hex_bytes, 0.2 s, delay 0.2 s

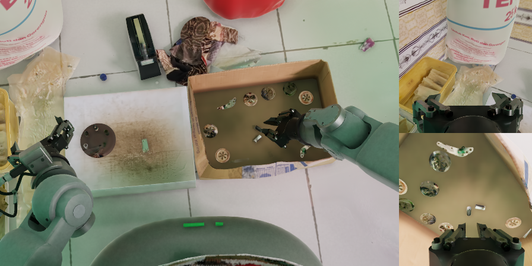R 160 1189 331, -42 86 28, -54 1 -84, 21. L -349 1023 277, -42 67 61, 82 0 57, 96. Camera 1253, 0 97 26, 100 0 0

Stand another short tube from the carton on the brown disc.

82B7F1848803834803C81800800800800800800005
